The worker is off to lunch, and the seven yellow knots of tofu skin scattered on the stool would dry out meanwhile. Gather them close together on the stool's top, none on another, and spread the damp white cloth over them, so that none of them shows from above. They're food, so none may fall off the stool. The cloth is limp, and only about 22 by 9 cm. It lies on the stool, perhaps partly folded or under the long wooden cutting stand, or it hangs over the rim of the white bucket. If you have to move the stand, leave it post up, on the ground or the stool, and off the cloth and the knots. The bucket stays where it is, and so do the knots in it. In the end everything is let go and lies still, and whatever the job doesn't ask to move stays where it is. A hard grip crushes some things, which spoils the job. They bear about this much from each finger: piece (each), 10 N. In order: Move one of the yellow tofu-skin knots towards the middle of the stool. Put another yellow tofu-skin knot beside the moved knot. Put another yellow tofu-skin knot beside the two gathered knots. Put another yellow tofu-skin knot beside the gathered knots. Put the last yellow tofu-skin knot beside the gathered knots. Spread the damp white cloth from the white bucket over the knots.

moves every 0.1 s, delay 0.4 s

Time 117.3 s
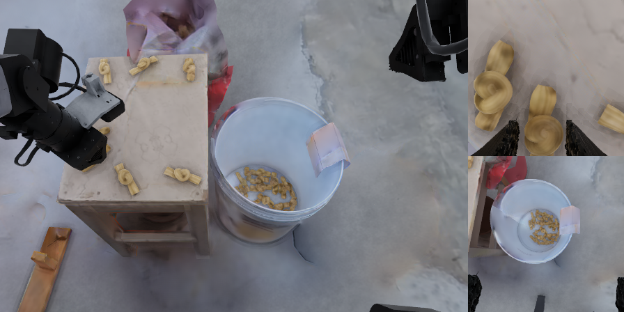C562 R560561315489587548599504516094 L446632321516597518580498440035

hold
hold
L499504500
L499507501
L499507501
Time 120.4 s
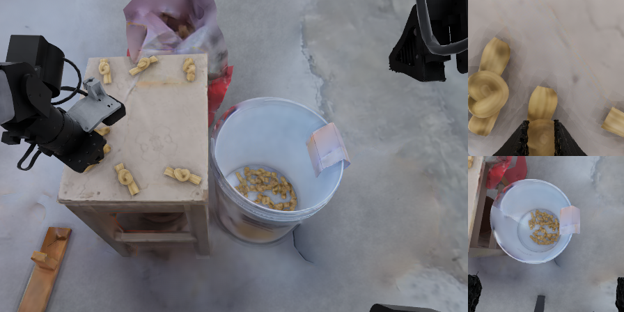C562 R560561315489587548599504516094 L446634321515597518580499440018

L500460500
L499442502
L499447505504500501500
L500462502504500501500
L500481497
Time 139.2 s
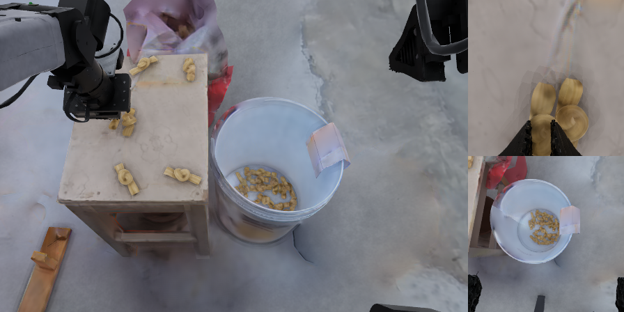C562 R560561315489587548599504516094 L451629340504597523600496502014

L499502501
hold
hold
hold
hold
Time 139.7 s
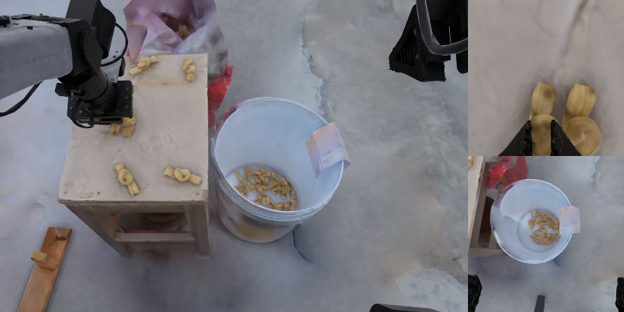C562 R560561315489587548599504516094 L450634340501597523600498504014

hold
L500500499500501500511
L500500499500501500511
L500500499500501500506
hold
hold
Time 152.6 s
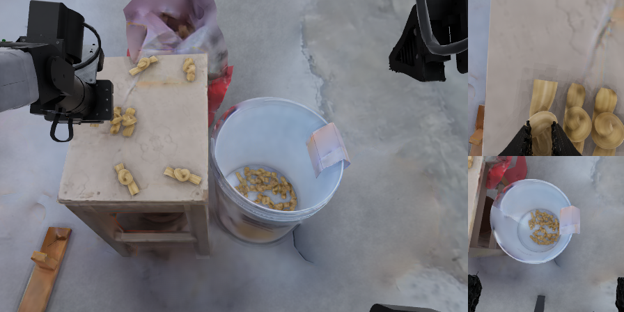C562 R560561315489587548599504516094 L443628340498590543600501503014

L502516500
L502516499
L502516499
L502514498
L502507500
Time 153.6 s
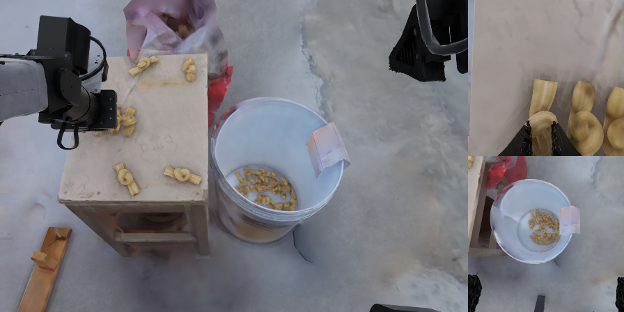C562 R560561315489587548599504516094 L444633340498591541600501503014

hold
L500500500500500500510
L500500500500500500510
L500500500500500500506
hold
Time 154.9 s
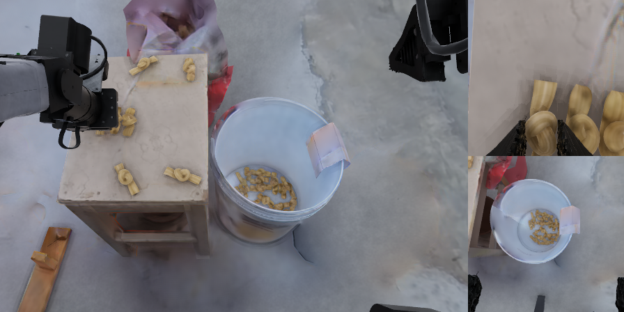C562 R560561315489587548599504516094 L444633339498591541600501504023

L514461465495483498500
L515476457492478498500
L512484454492475499500
L509486452492472500500
L507489449491471500500
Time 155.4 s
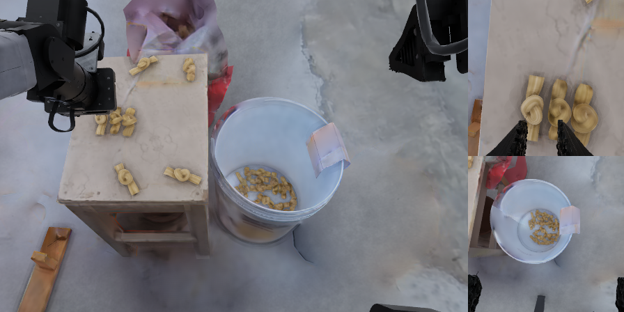C562 R560561315489587548599504516094 L447620338499591541600498508023

L506490448491471501500
L499491459493477502500
L496493462493478503500
L495495466494478503500
L495496467494481503500
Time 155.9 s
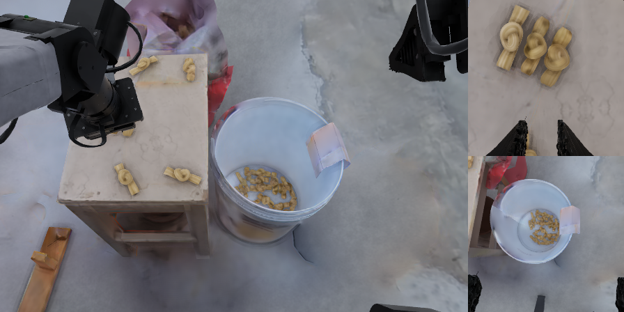C562 R560561315489587548599504516094 L457617324495595531594494533023

L494500472496487503500
L490501479498491504500
L489502484499494504500
L491499490500496504500
L492498493502498504500
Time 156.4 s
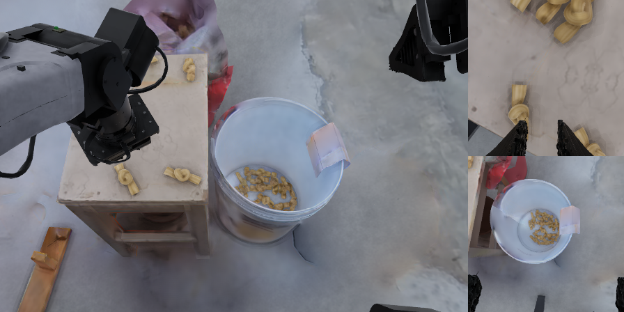C562 R560561315489587548599504516094 L462619314491597522584495554023

L492498495502499504500
L492500495502499504500
L493499496502499504500
L493497497502499504500
L492495497502499504500
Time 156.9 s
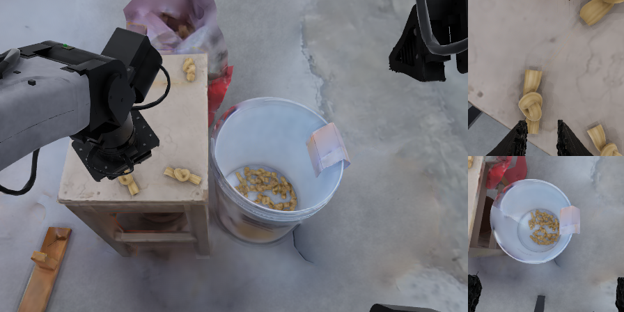C562 R560561315489587548599504516094 L461624309490598517581498559023

L492494497502499504500
L491494497502499504500
L491493497501499504500
L491493497501499505500
L492493497501499504500
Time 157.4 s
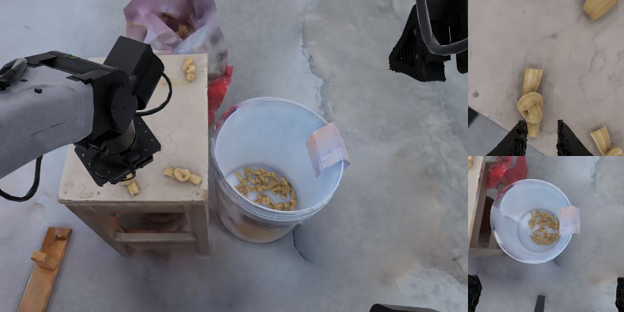C562 R560561315489587548599504516094 L462625309490598517581498559023

L494493498502500503500
L496495497
L498498496
L499501497
L500502497
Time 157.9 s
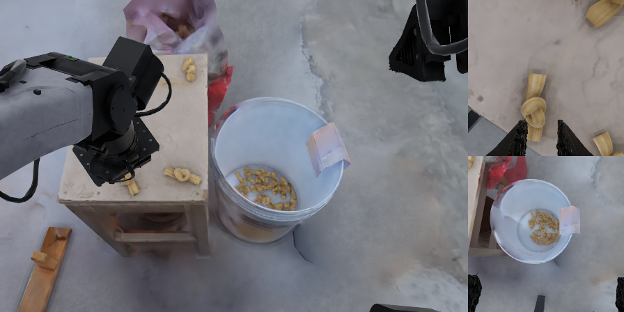C562 R560561315489587548599504516094 L460624310488597519580498560023

L500502497
L500502497
L500501498
hold
hold
hold
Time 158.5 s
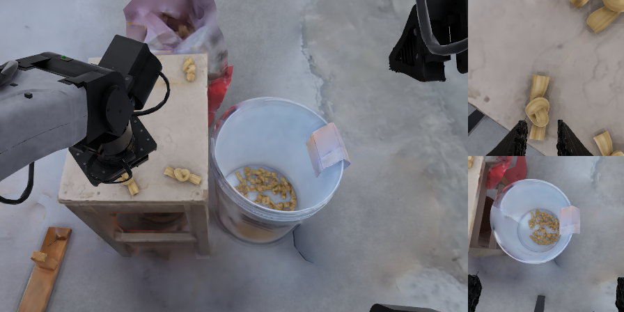C562 R560561315489587548599504516094 L460623309486597521580498560023

hold
hold
L500509499499500499511
L500516499499500499511
L500517499500500499506
L501518502
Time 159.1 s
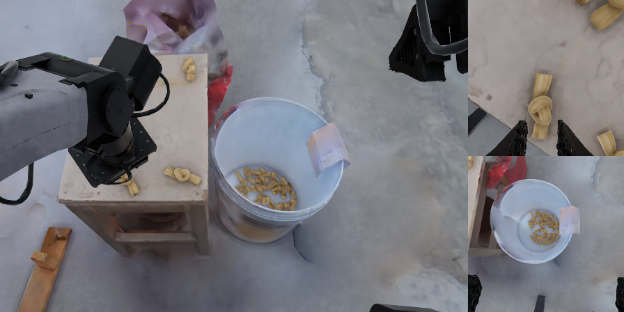C562 R560561315489587548599504516094 L459623309486597520580499560023

L502516507
L503516508
L503515508
L502514508
L502514507
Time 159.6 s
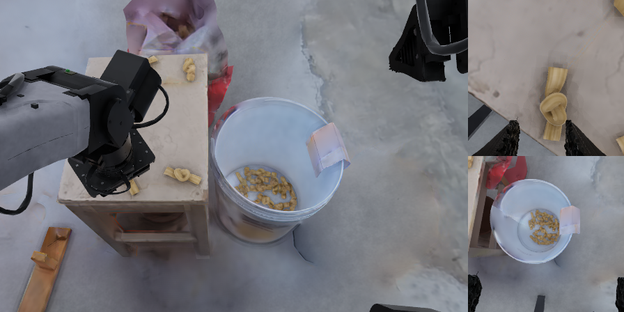C562 R560561315489587548599504516094 L458627306485597517580502560034

L502514507
L502515507
L502514506
L502511506
L501509506
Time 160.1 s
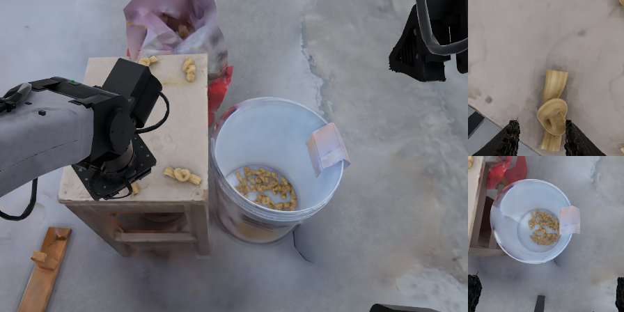C562 R560561315489587548599504516094 L459630306486597518580501560034

L502508506
L501508506
L501508505
L501506504
L501503503
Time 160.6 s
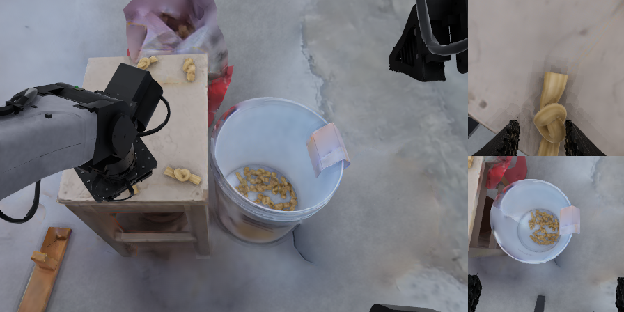C562 R560561315489587548599504516094 L459632306486597519580500560034

L501501502
hold
hold
hold
hold
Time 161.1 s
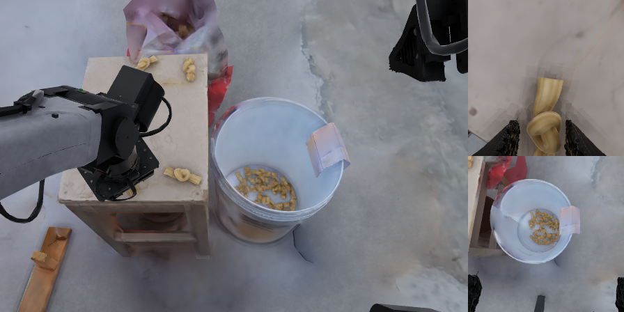C562 R560561315489587548599504516094 L459634307486597519580500560034

L501501499499500500495
L500500499499500500495
L500500499499500500495
L500499500500500500495
L500498501500500500495
L500499501500500500495
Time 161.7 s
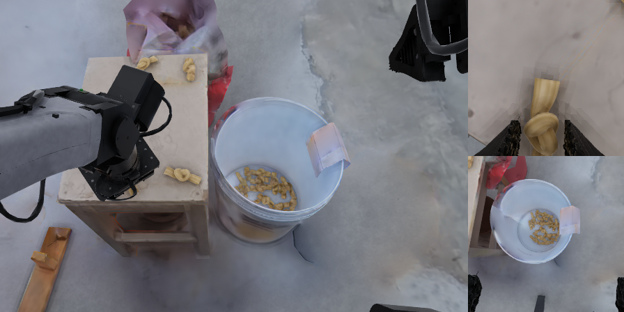C562 R560561315489587548599504516094 L459634307486597519581499559031

L500498501500500500495
L501498501500500500495
L500498501500500500495
L500498501500500500495
L500498501500500500495
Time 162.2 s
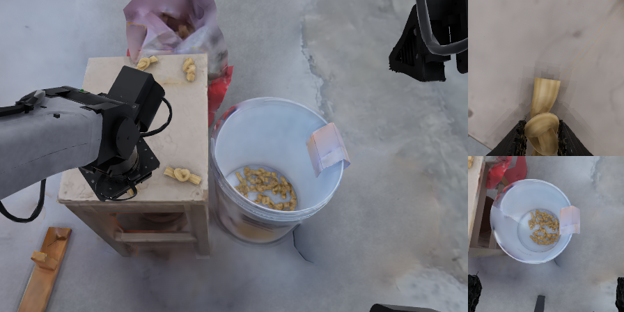C562 R560561315489587548599504516094 L459634307487597519581499559021

L500498501
L500498501
L500499501
L500498501
L500488501
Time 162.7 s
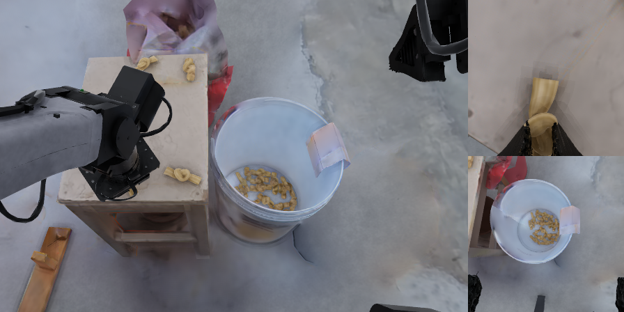C562 R560561315489587548599504516094 L459634307487597519581499559014

L500478501
L500462501
L499449498
L498458496
L498471493
L497488490
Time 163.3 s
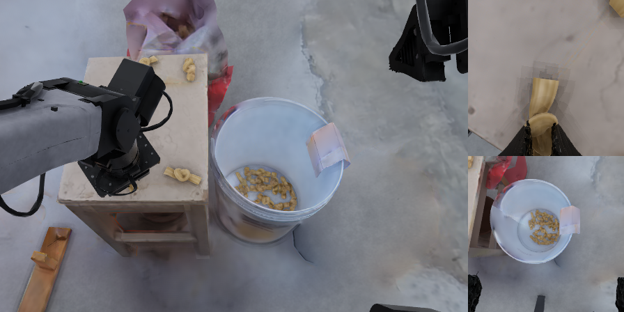C562 R560561315489587548599504516094 L460631309487597519581500559014

L497495491
L499494495
L499494497
L499494498
L500495499
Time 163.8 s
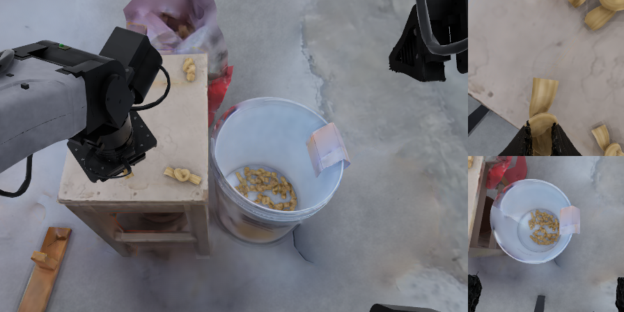C562 R560561315489587548599504516094 L460621309486597518581500559014

L500498499
L500501498
L500502498
L500502498
L500502498
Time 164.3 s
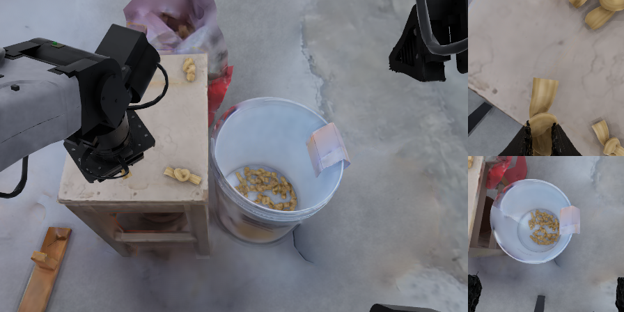C562 R560561315489587548599504516094 L460619308487597519581499559014

L499502499
L499502498
L500502499
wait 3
L502498515501508500500
L504496529501516500500
L506495542501522500500
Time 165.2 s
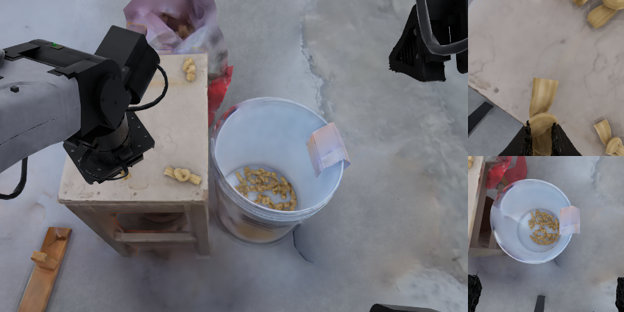C562 R560561315489587548599504516094 L459619308487597519581500559014

L507495550501526500500
L508499551500527500500
L508501551500527500500
L507502543500522500500
L506506541499523500500
L506510542499525500500
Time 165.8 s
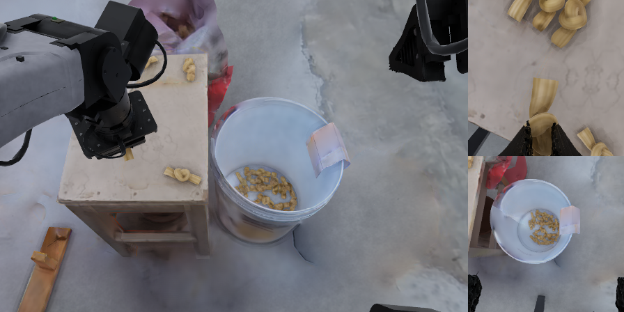C562 R560561315489587548599504516094 L461617318491597522590499543014

L506520539499522500500
L504528530499517500500
L504524520499511500500
L504522518502507499500
L503520519504504498500
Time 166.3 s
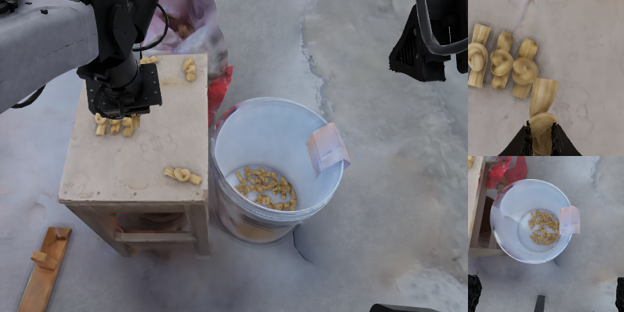C562 R560561315489587548599504516094 L463618335496597524599500516014

L502521518504502498500
L501525513
L500526510
L498524509
L497522509
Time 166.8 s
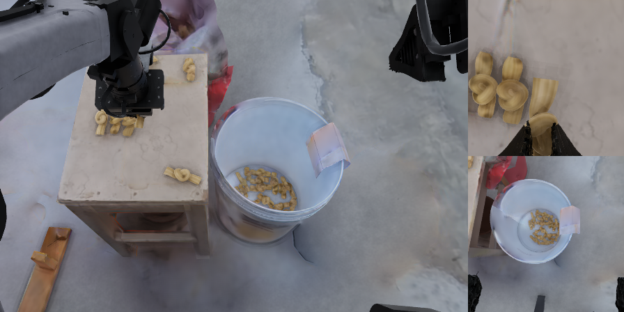C562 R560561315489587548599504516094 L464624338498598522600501504014

L496522509
L495522509
L496522509
L497519508
L499517508
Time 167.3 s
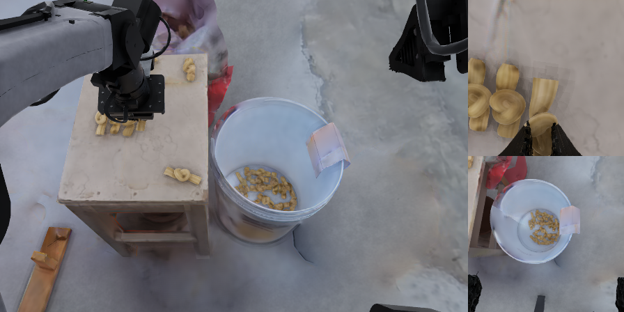C562 R560561315489587548599504516094 L464628339498597522600501504014

L500515508
L500515508
L500515507
L500515507
L499513506
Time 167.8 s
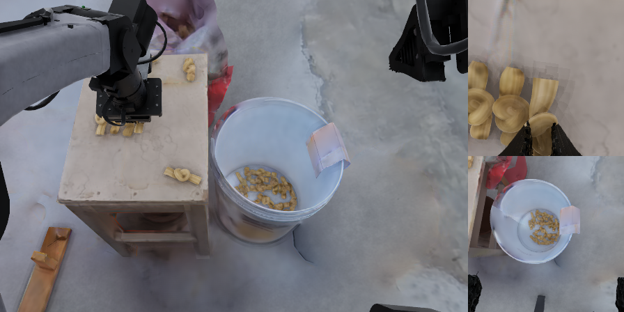C562 R560561315489587548599504516094 L463630339499597523600501504014

L499507504
L500501503
L501499502
hold
hold
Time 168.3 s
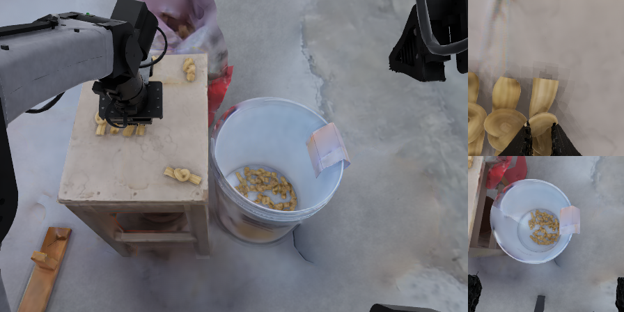C562 R560561315489587548599504516094 L463634340499598522600500504014

hold
L500500500500500500511
L500500500500500500511
L500500500500500500506
hold
hold
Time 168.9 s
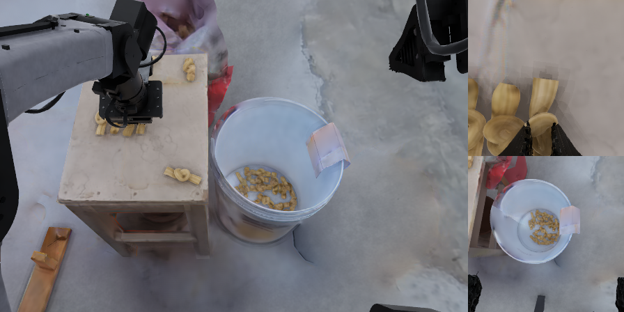C562 R560561315489587548599504516094 L463634341500597523600500504016

hold
L500488499
L500477499
L500458500
L500438501
L500434508503504499500
L498437510504508499500
L496453514505515498500
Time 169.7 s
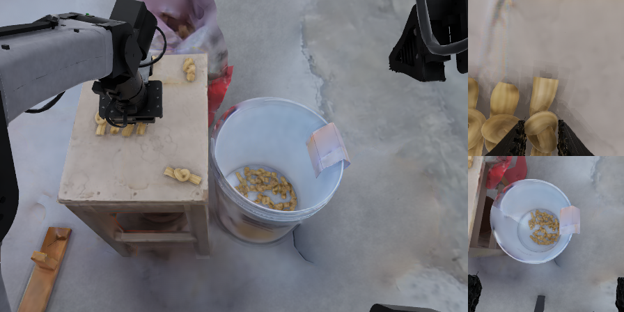C562 R560561315489587548599504516094 L463632341499598522600500504024

L494467519506520498500
L494480523507523497500
L497488528507526497500
L500495532507527497500
L501496535509528497500
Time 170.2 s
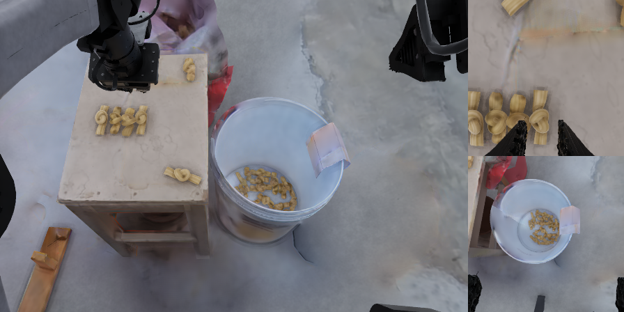C562 R560561315489587548599504516094 L462615349504596529600498493024

L502494536510528497500
L502491537511528496500
L502489539512528496500
L502491534510529496500
L503499526508528496500
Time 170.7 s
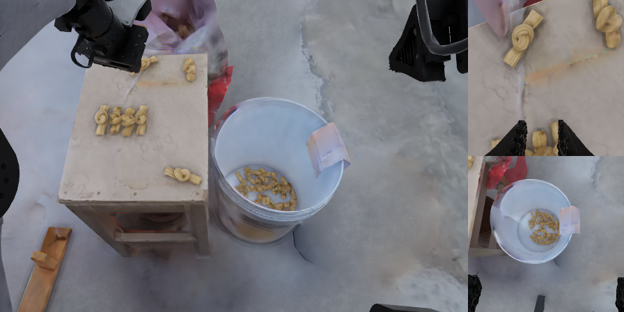C562 R560561315489587548599504516094 L460615359515594532594496467024

L504505519506525496500
L506507506503519497500
L507509500501512497500
L507508496500508497500
L506509497499505497500
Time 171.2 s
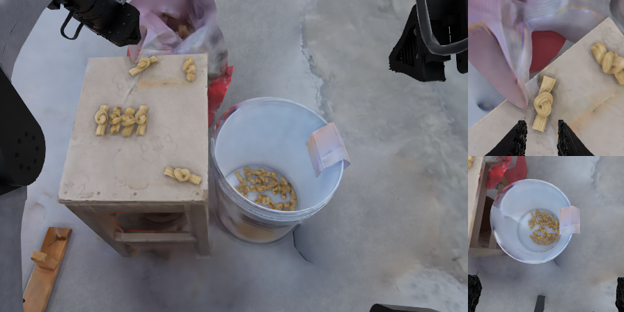C562 R560561315489587548599504516094 L458614377530587539578501437024

L504510499500503498500
L503508502
L503509502
L503505504
L502504505502501498500
